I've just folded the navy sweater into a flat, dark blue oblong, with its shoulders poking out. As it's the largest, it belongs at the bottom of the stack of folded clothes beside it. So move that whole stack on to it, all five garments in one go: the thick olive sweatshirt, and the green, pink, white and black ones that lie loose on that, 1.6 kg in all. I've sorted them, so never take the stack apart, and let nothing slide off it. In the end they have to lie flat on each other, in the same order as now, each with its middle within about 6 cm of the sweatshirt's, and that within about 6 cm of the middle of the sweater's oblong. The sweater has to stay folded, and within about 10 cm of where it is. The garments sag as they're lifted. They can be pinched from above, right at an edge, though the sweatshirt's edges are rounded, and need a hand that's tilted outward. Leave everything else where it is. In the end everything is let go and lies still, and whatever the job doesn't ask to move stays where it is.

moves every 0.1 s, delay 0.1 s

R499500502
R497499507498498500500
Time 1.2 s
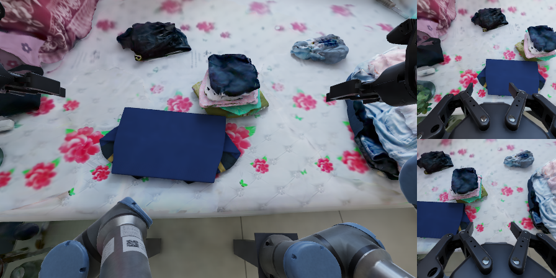C562 R582584323501587549600501497088 L401587324502588548600499498088

R494499515496496499500
R492498525493494499500
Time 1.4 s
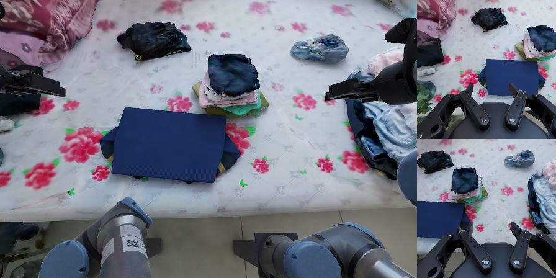C562 R582584324500588548600501499088 L401587324502588548600499498088

R489500533491493499500
R488502542489492499500
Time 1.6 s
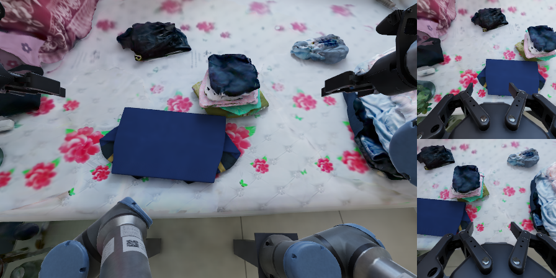C562 R580584329499590544600500503088 L401587324502588548600499498088

R486507550487490499500
R487512558486489500500
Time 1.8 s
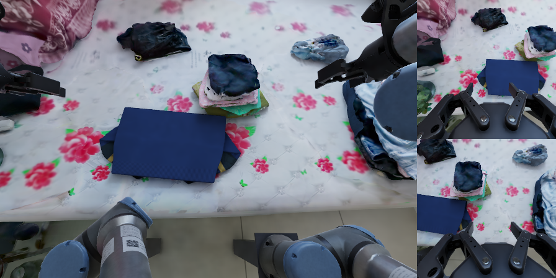C562 R578585337497593537600500508088 L401587324502588548600499498088

R488520564485488502500
R490528569486487504500
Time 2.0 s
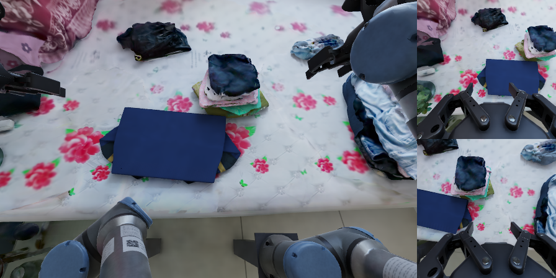C562 R575587347495596528599501515088 L401587324502588548600499498088

R492537573485487505500
R496547575485487506500
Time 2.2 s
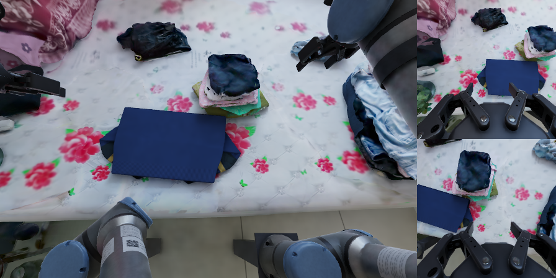C562 R573592360491598519597505523088 L401587324502588548600499498088

R499555574485488507500
R503565572487488509500
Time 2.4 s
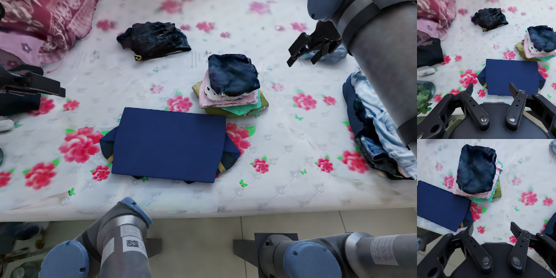C562 R572601373486599508595511530088 L401587324502588548600499498088

R506570567488489510500
R510576562489490511500
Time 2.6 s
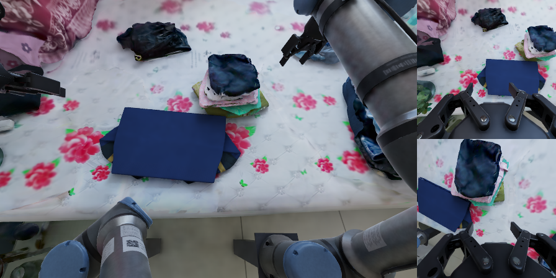C562 R573612386480598499591519536088 L401587324502588548600499498088

R512579555489491511500
R513579547491492511500
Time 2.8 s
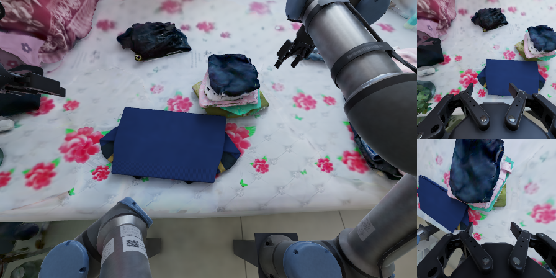C562 R574626397474596491588528540088 L401587324502588548600499498088

R514577539492493511500
R514572531494495510500
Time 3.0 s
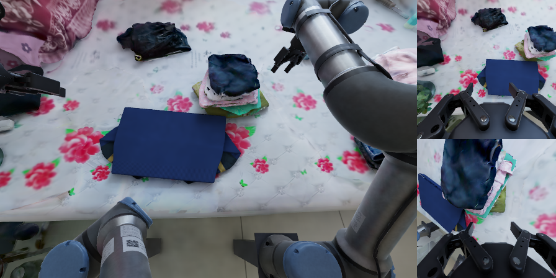C562 R577640405468593484583536542088 L401587324502588548600499498088

R513565524495496509500
R511554517496497507500
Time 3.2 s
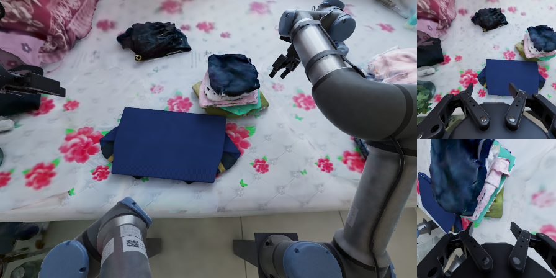C562 R579653411463590479579543543088 L401587324502588548600499498088

R508540512497498506500
R505525507498499504500
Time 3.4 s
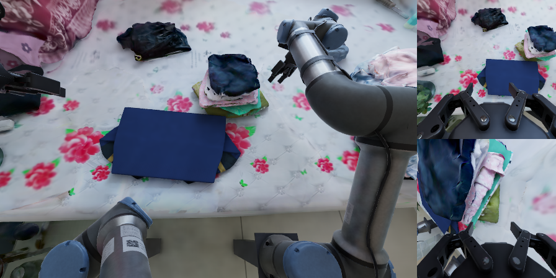C562 R581662414459588476577547544088 L401587324502588548600499498088

R502512503
R501503501
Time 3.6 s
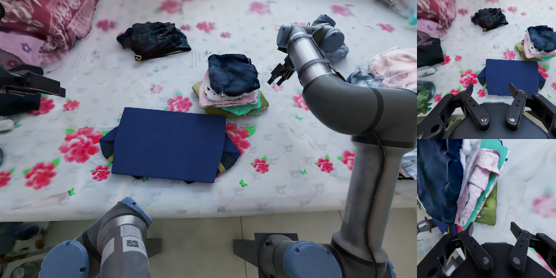C562 R582666415457587475575550543088 L401587324502588548600499498088

hold
hold
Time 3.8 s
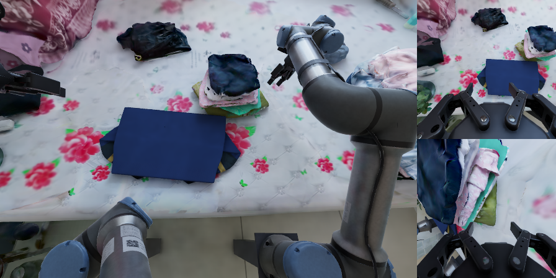C562 R582666415457587475575550543088 L401587324502588548600499498088

hold
L500500503
L499500511500499498500
L498501524500498495500
L498502538500496492500
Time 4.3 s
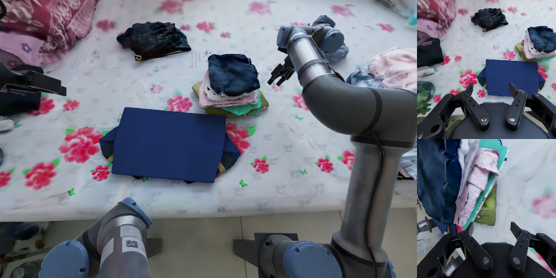C562 R582667415457587475575550543088 L401587326503588548600498498088

L501506551500496490500
L505511563499495488500
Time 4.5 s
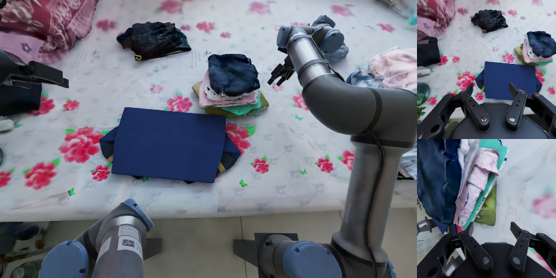C562 R582667415457587475575550543088 L400587333506588548600492501088

L511518573498494487500
L519526582497493485500
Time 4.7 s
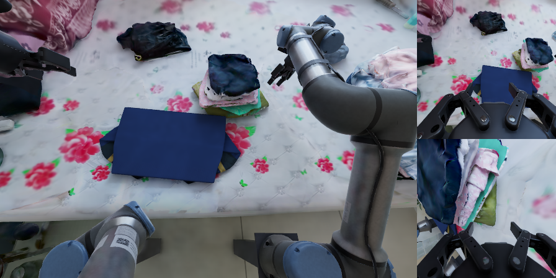C562 R582667415457587475575550543088 L401590345512587548599485504088

L529535587496493485500
L540545591494493484500
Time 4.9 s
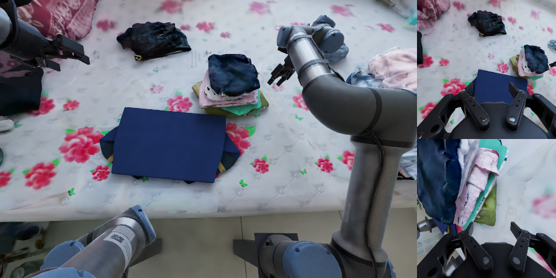C562 R582667415457587475575550543088 L405595360517587547597476509088

L553556590493492484500
L564565586492492484500
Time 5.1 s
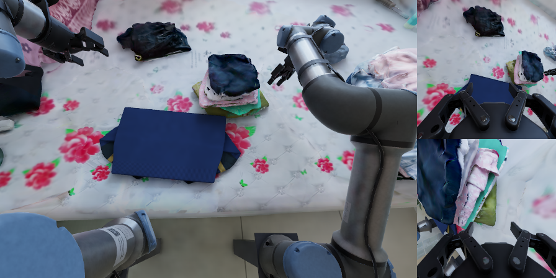C562 R582667415457587475575550543088 L412603376524586544593467514088

L573573577491493485500
L580578568490493486500
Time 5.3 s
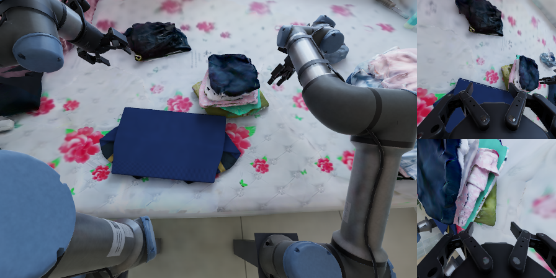C562 R582667415457587475575550543088 L424615391531586541588458521088

L584582556490493487500
L584581544490494488500
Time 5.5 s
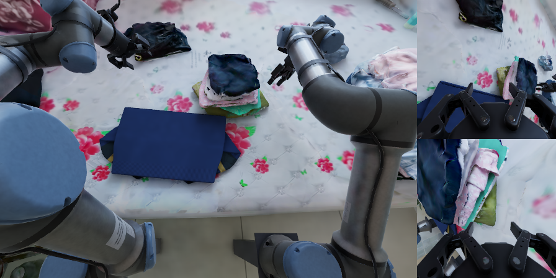C562 R582667415457587475575550543088 L438629403536585537583452528088

L580578532490495490500
L573571522491496491500
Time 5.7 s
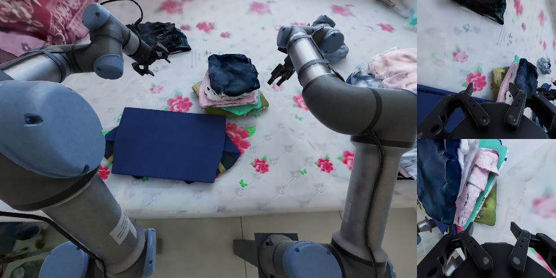C562 R582667415457587475575550543088 L453644411541585534579448534088

L562560514493496493500
L547546508494497495500
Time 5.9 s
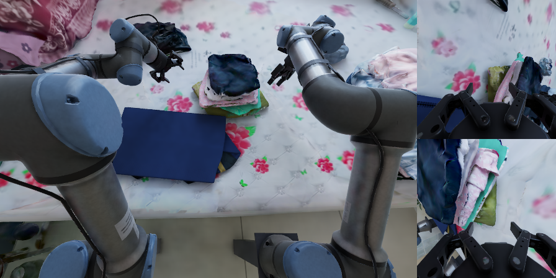C562 R582667415457587475575550543088 L466656415545584530575446539088

L529529504496498497500
L513513501
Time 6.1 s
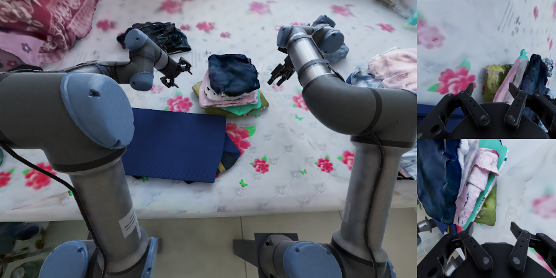C562 R582667415457587475575550543088 L474664416547584528573445542088

L503503500
hold
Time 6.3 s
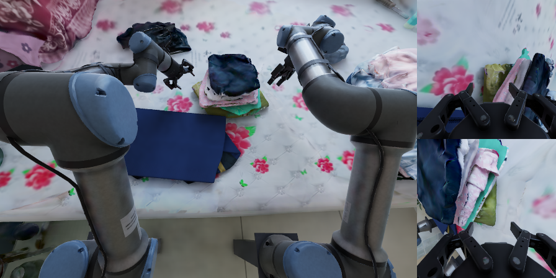C562 R582667415457587475575550543088 L476666416547584528572445543088

hold
hold
R499505500500500500460 L501506504500502501460
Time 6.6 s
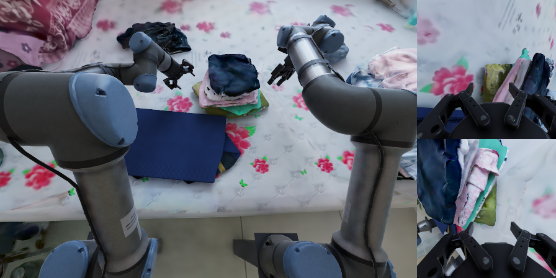C562 R582667415457587475575550543088 L476666416547584528572445543088

R498510500500499500460 L501510508500504501460
R497510500500499500460 L501509509500504501460
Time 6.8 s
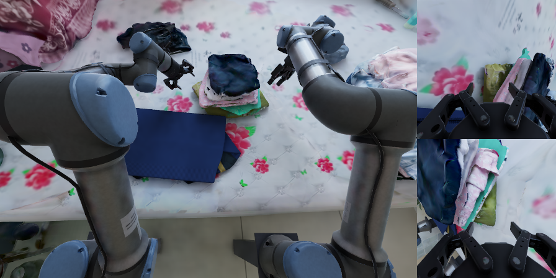C562 R582667415457587475575550543080 L476667417547584527573445542078

R496510499500499500460 L502508507500503500460
R496510498500500499470 L503509506500503500474
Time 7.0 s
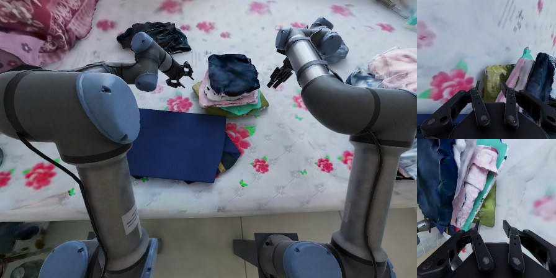C562 R581669415457587475575550544052 L476669418548584526574446540051

R496512498500500499482 L503511507500503500481
R496509498500500500495 L503509507500503500493
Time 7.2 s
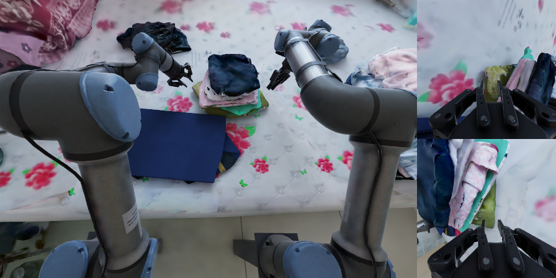C562 R581671415457587475575550544031 L477670419548584525575446539032

R498504499 L502506504
R497504498 L503505503
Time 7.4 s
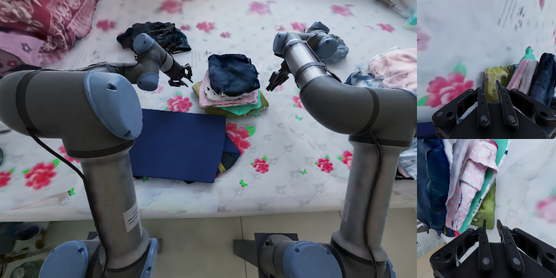C562 R580673415457587475575550544028 L477672421549584524575446538028

R497505498 L504506502
R496506498 L505507502
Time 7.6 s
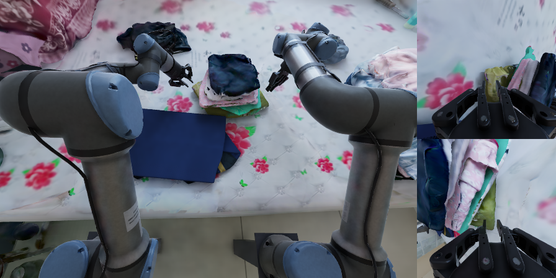C562 R580674414457587475575550544028 L478673421549584524575446537028

R496504498 L504506503
R496503498 L503506502
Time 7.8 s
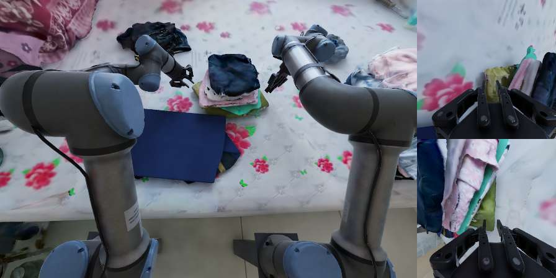C562 R579675414457587475575550544028 L479674421549584524575446537028

R497503498 L503506503
R497502499 L503505502
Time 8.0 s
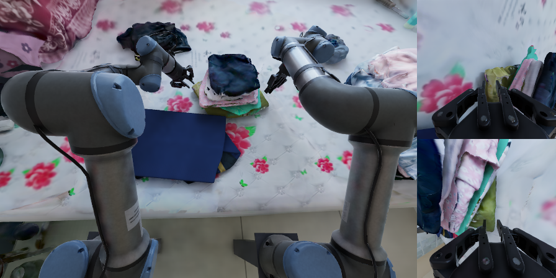C562 R579676414457587475575550544028 L479675421549584524575446537028

R498501499 L502504502
R497501499 L502503502
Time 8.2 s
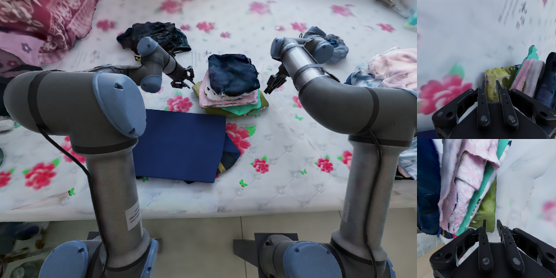C562 R579677414457587475575550544028 L480676422549584524575446537028

R497501499 L502503502
R497501499 L502503502
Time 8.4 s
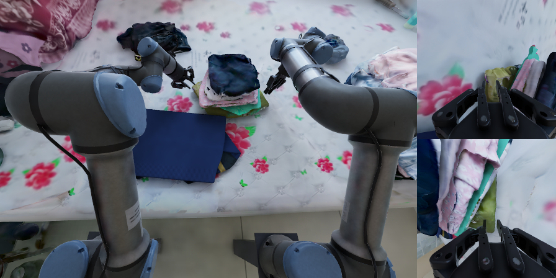C562 R578677413457587475575550544028 L480676422549584524575446537028

R498501499 L502502502
R498500499 L502502502
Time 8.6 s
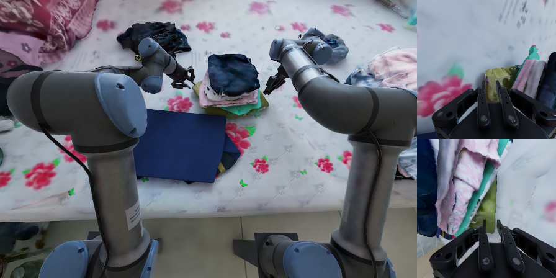C562 R578678413457587475575550544028 L480677422549584524575446537028

R498501499 L502502501
R498501499 L501503501
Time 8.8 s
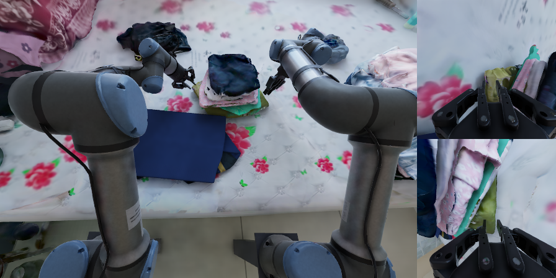C562 R578678413457587475575550544028 L480677422549584524575446537028

R498500500 L501503501
R498500499 L501503501
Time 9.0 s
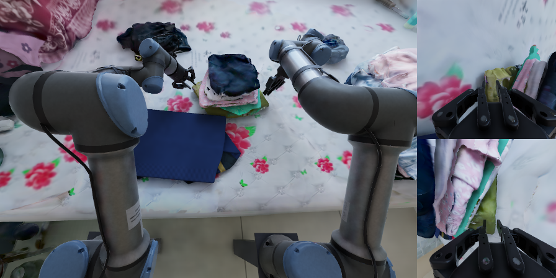C562 R578679413457587475575550544028 L481677422549584524575446537028

R498501499 L502503501
R498501499 L502502502
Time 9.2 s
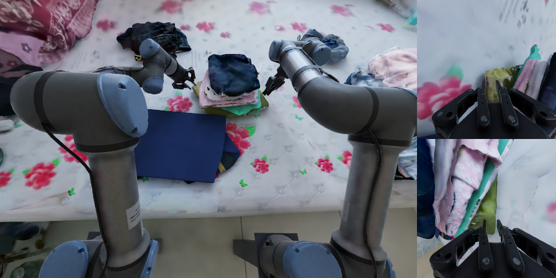C562 R577679413457587475575550544028 L481678422549584524575446537028

R498500500 L502503502
R497501499 L501502502
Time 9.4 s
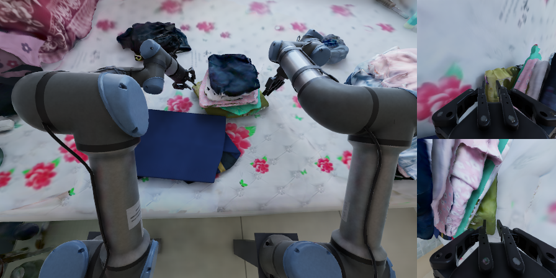C562 R577679413457587475575550544028 L481678422549584524575446537028

R498501499 L502503501
R498500499 L501501501
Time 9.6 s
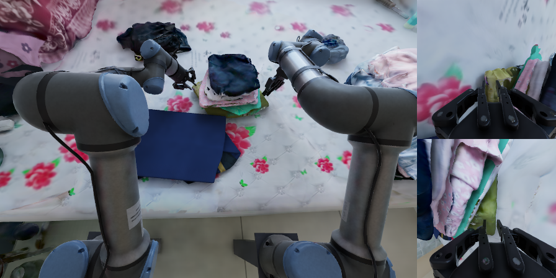C562 R577680413457587475575550544028 L481679423549584524575446537028

R498500499
R498500499
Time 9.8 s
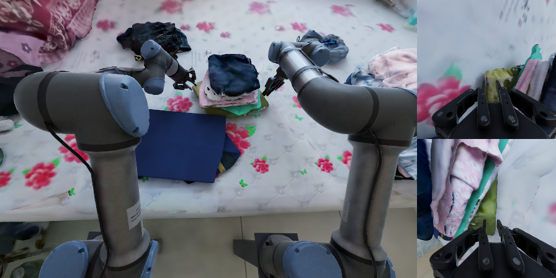C562 R577680413457587475575550544028 L482679423549584524575446537028

R498500499
R498500499
R498500499
R498500499
R498500499
R498500499
R498499499 L500501500
R498499499
R498500499
R498500499
R498500499
R498500499
R498500499
R498500499
R498499499 L503505502
L503505502
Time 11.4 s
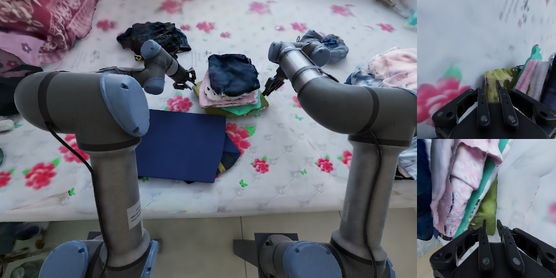C562 R577680413457587475575550544028 L482679423549584524575446537028

L504505502
L502502499
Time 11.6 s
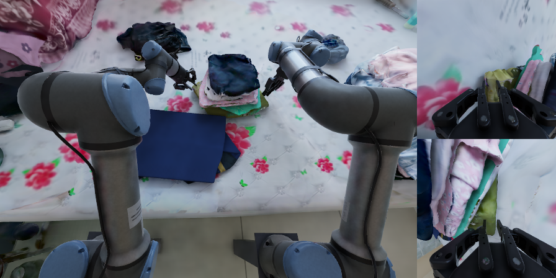C562 R577680413457587475575550544028 L482680423549584524575446537028

L502501499
L502501499
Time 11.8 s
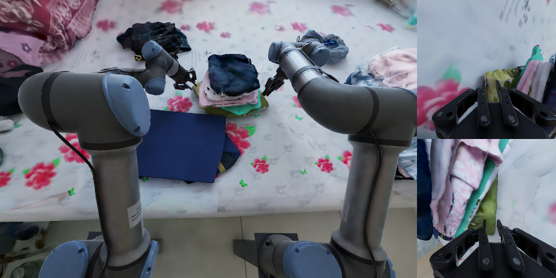C562 R577680413457587475575550544028 L482680424549584524575446537028

R498499499499500500472 L502501499500500500472
R498500499499500500472 L502500499500500500472
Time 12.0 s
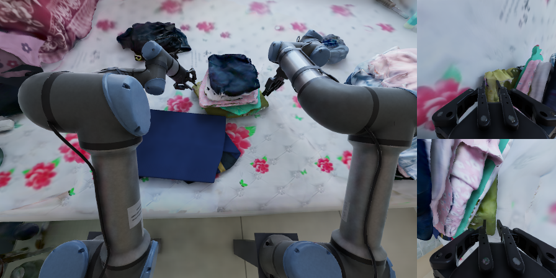C562 R577680413457587475575550544028 L482680424549584524575446537028

R499500500500500499473 L501501498500500500473
R502502500500500499486 L498502498499500500489
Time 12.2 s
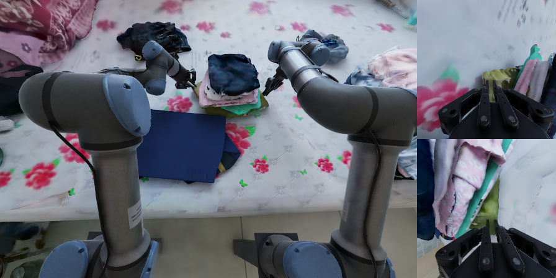C562 R576679412457586474574550544012 L483680424549584525575445537011

R502502500500500499490 L498502498499500500490
R502500499500500499490 L498502499499500500490
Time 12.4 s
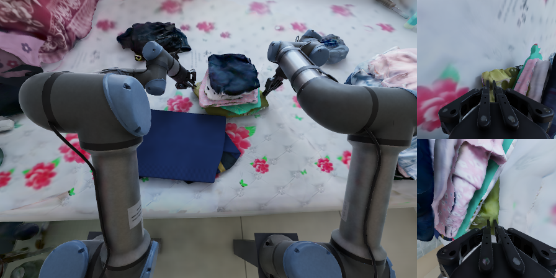C562 R576679413457587474575550544010 L483680424549584525575445537010

R502501499500500499490 L498502499499500501490
R502501500 L498502499
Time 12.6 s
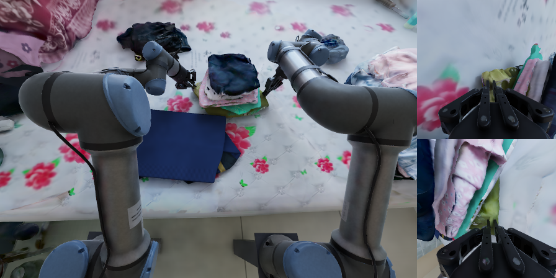C562 R576679413457587475575550544010 L483680424549584524575445537010

R502501500 L498502499
R502501500 L498502499
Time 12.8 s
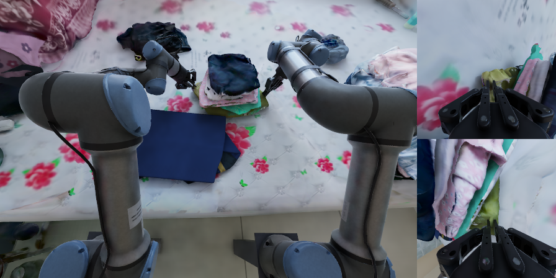C562 R576679413457587474575550544010 L483680424549584524575445537010

R502502499 L498502499
R502502499 L498502499
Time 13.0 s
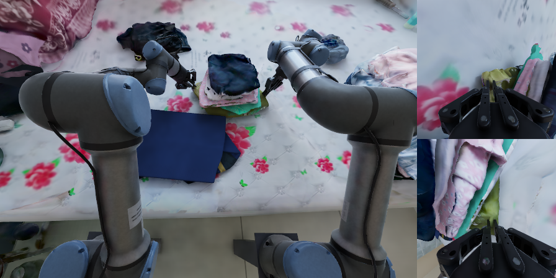C562 R576679413457587474575550544010 L483680424549584524575445537010

R502502499 L498502499
R502502499 L498503499
R501502499 L499504500
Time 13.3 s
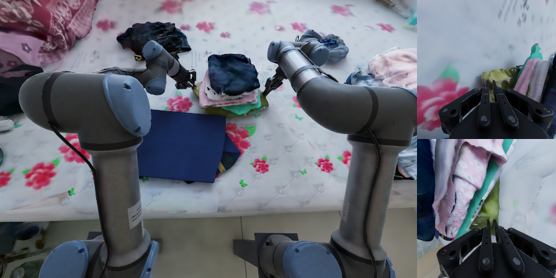C562 R576680413457587475575550544010 L483680424549584524575446537010

R500500500 L500500500
hold
R500499500 L500499499
R500499499 L500498499
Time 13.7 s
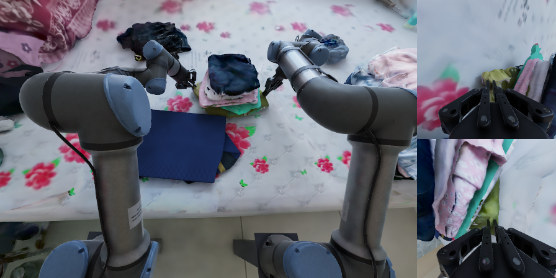C562 R576679413457587474575550544010 L483680424549584524576446537010

R499498499 L500498498
R499497499 L500498498
R499498499 L500499499
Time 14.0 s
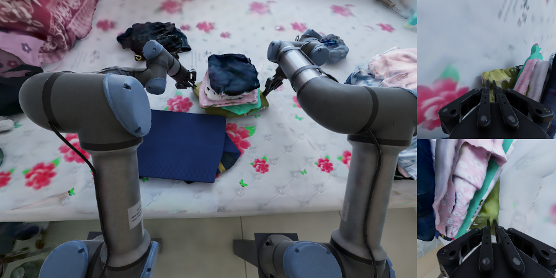C562 R576679413458587474575550544010 L483680424549584524576446537010

R500498499
hold
